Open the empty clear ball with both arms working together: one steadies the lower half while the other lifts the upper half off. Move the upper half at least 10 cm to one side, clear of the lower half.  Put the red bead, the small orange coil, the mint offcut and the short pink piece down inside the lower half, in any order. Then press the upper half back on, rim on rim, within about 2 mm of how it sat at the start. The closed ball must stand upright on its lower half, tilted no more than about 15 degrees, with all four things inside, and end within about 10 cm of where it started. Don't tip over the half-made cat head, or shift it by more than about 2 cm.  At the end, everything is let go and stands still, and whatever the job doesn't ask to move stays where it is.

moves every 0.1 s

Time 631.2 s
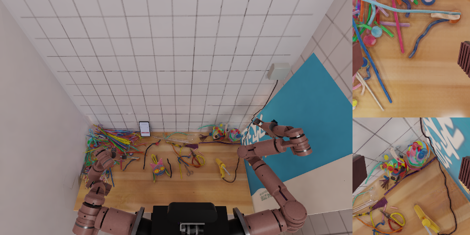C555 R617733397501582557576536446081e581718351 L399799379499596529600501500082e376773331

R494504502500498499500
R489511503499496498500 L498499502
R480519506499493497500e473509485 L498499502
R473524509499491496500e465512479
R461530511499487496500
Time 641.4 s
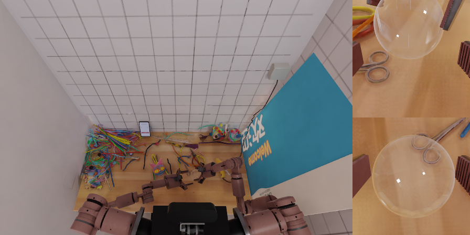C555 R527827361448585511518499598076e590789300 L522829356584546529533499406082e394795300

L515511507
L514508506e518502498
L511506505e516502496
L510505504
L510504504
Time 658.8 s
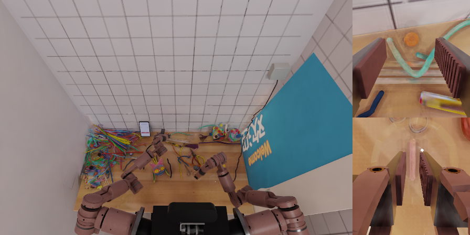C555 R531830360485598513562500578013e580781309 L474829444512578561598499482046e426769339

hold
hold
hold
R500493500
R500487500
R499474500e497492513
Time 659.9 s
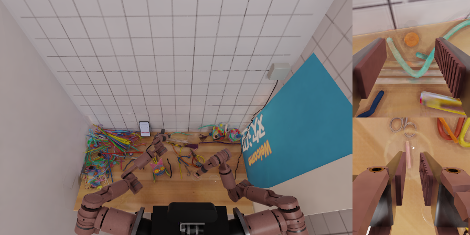C555 R534812360486597518572497570013e578776314 L474829444512578561598499482046e426769339

R519503495506524501508
R520504495507526502508
R521505494507526502509
R521505495507527501505
R520505495507527501507
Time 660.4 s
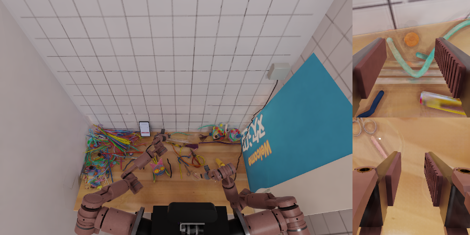C555 R545814357498593535597493525024e580783302 L474829444512578561598499482046e426769339

R519505494507526502505
R520505494507526502507
R520505494507526501505e505505487
R520505494506526501508e505503491
R521505495507526501506
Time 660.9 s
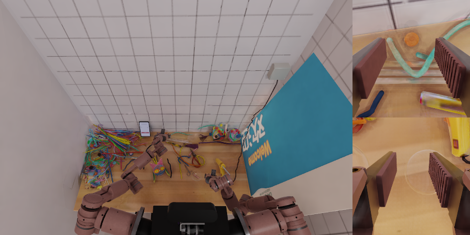C555 R557816355516588545596497472033e582786293 L474829444512578561598499482046e426769339

R519505495506523501507
R517504495505521501500
R512503496504514500500
R506502497502508500500e504501504
R503501499501504500500e504501507
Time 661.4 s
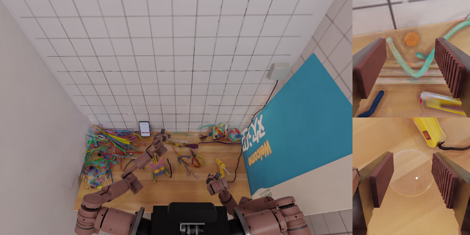C555 R563818352528585544584501446038e582786290 L474829444512578561598499482046e426769339

hold
hold
hold
L501503503502498500493
L503506507503495500493
L504508508502495500487
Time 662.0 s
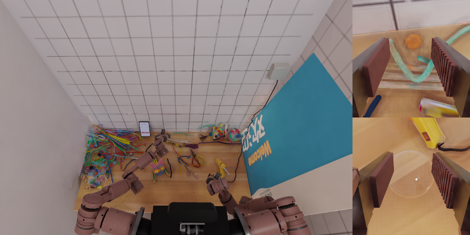C555 R563818352528585545584501446038e583787290 L474832446509577564599499487038e428768339

L504508510502495500487
L502508509501497500489
L502507508
L501506507
L500505506
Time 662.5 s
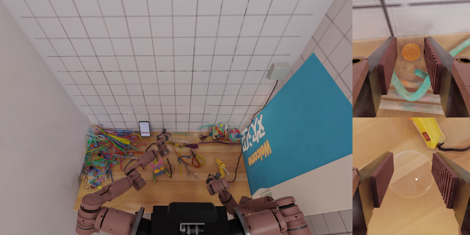C555 R563818352528585545584501446038e583787290 L475836450507576565600499490026e432762342

L500503503
hold
hold
hold
L501500501
L501501500
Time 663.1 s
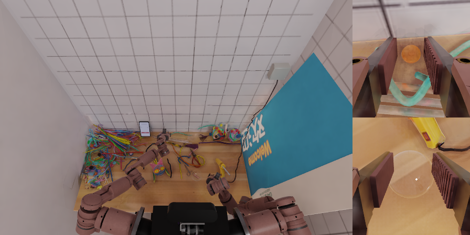C555 R563818352528585545584501446038e583787290 L475836451507576565600499490026e433761343

L500502500
L501502501
L500502500
L500500500
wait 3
L500499500
hold
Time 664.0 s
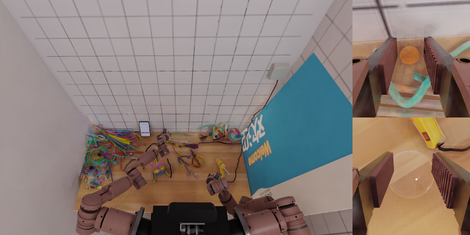C555 R563818352528585545584501446038e583787290 L476836451507576565600499490026e433760343

L500499500500500500495
L500499500500500500495
L500500500500500500495
L500500500500500500495
L500499500500500500495
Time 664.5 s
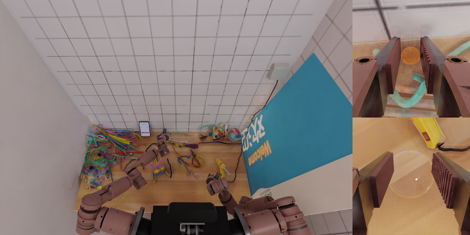C555 R563818352528585545584501446038e583787290 L476836451507575565600499490018e433760343

L500500500500500500495
L500500500500500500495
L500500500500500500495
L500500500500500500495
L500500500500500500507
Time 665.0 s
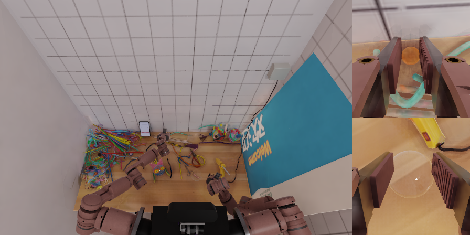C555 R563818352528585545584501446038e583787290 L476836451507575565600499491017e433760343

hold
hold
hold
L500493497
L500487494
L501474487
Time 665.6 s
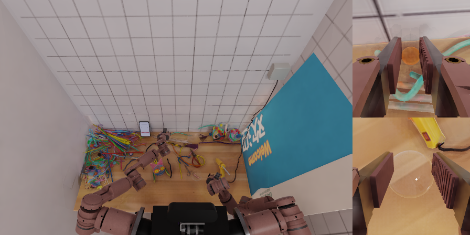C555 R563818352528585545584501446038e583787290 L476831449507575565600499490017e432764341

L502462482
L512464470498507501500
L520469460496513503500
L528482454495518503500
L534492450494522504500
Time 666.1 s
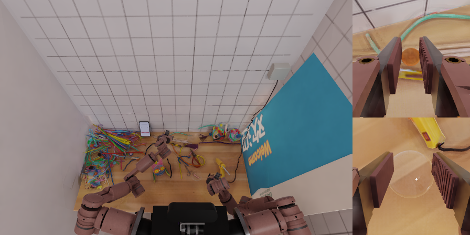C555 R563818352528585545584501446038e583787290 L485816429516580558595503468017e431771336

L535496448493523506500
L535495449493523506500e502497503
L536494448492524506500e503493506
L535494449493525506500
L536494448493525505500
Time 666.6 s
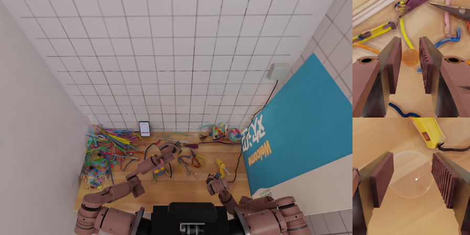C555 R563818352528585545584501446038e583787290 L503814400528590535570506429017e434768337

L535494448493525506500
L536493448493524506500
L536493448493524505500e518477508
L533495452494521505500e516478508
L528497458496517504500
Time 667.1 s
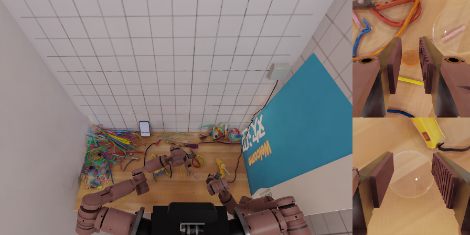C555 R563818352528585545584501446038e583787290 L521812372528595511533501406017e443759339

L525501463497511502500
L520504470499505501500
L514505477e505495501
L510505484e500494505
L504502494
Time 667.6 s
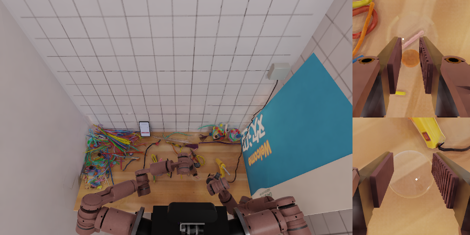C555 R563818352528585545584501446038e583787290 L529814359527596507525500403017e448757337

L501500498
hold
hold
L502506501500501501500
L503512502
L504518502
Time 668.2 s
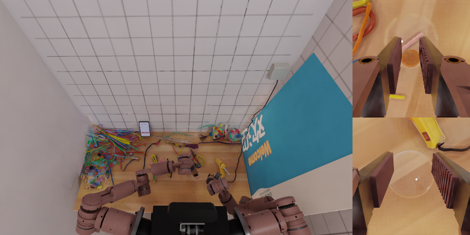C555 R563818352528585545584501446038e583787290 L530816359526596506525500403017e449756337

L506524501
L507526501
L506525501e502500499
L504520501e501499500
L503516501
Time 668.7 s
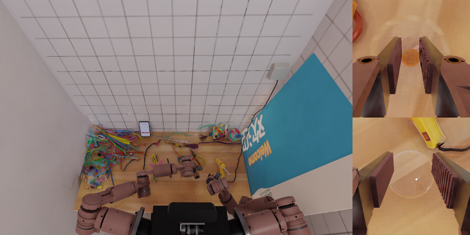C555 R563818352528585545584501446038e583787290 L533828360527596506524500403017e450758336

L502508500
hold
L500500500499500500514
L500500500499500500510
L500500500500500500506
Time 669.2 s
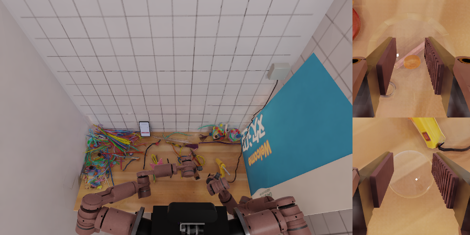C555 R563818352528585545584501446038e583787290 L533830360526596506525499403028e450758335

hold
hold
hold
L498493500
L497487499
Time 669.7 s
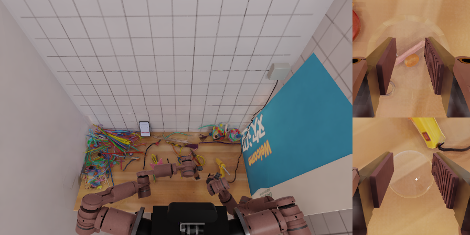C555 R563818352528585545584501446038e583787290 L533829360526596506524499403028e450758335

L494475498
L490464498
L489466502
L489470505501498499500
L484482515502495498500
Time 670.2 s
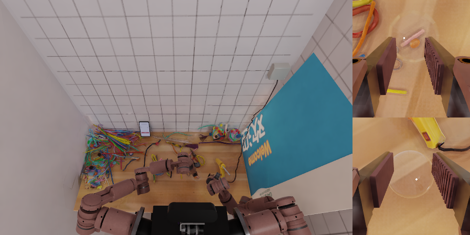C555 R563818352528585545584501446038e583787290 L527812361527596507526500403028e446756340

L480495525502493497500
L472502536503489496500
L467504543504487496500
L463506546504486496505
L463505548504485495505
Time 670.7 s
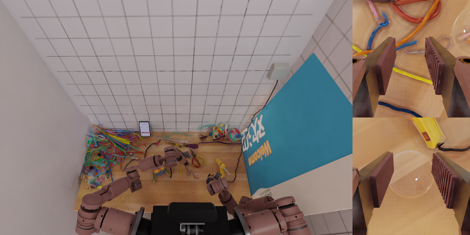C555 R563818352528585545584501446038e583787290 L512813382532593520547503412030e431762344

L462505549504485495506
L462506548504485495500
L462506548504484495500
L462505548504485495500
L462505548504485495505
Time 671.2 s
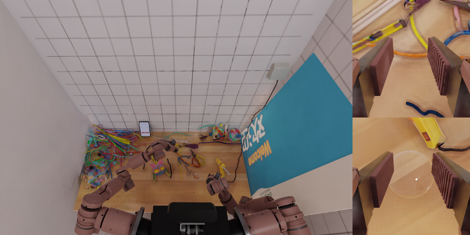C555 R563818352528585545584501446038e583787290 L493815409533587536570503429034e417767344

L462505548504485495505
L463505547504485495506
L462505547504485495500
L469509542503488496500
L476514537503490497500
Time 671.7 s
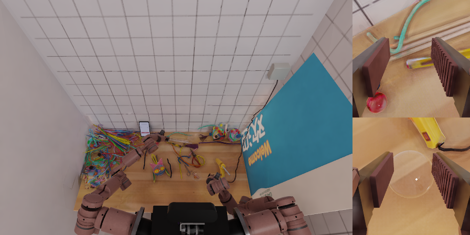C555 R563818352528585545584501446038e583787290 L475819434530581550586500449040e410768345

L488520528502494499500
L496524522500497499500
L501519514
L503514508
L502506503
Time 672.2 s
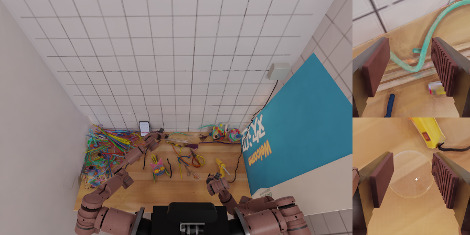C555 R563818352528585545584501446038e583787290 L474829443528580552589499453040e413766346

hold
hold
hold
L501504504500500501495
L503507507500500501495
L504508508499499500495
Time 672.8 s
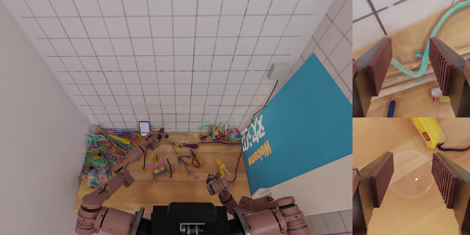C555 R563818352528585545584501446038e583787290 L475831445527581552589500454036e415764347

L503509509499499500495
L503508508500500500495
L503508506500500500495
L503508505500500500495
L503507505500500501495
